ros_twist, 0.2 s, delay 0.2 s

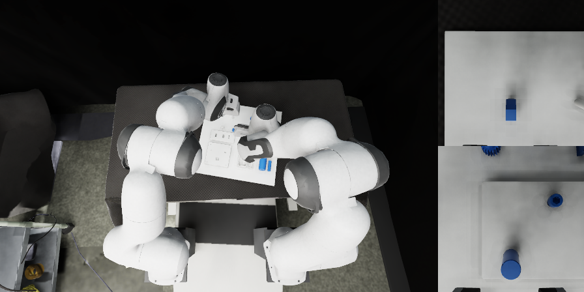R 452 -133 87, 1 0 -100, -18 -98 0, 36. L 588 37 73, -2 1 -100, -18 -98 0, 29. Camera 48 29 1173, 32 0 -95, 0 -100 0

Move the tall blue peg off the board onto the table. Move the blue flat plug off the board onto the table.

right_twist: {linear: {x: 0.006, y: -0.001, z: -0.036}, angular: {x: 0.00, y: 0.00, z: 0.00}}
right_gripper: {position: 0.036}
left_twist: {linear: {x: 0.010, y: -0.001, z: -0.036}, angular: {x: 0.00, y: -0.03, z: -0.02}}
left_gripper: {position: 0.030}
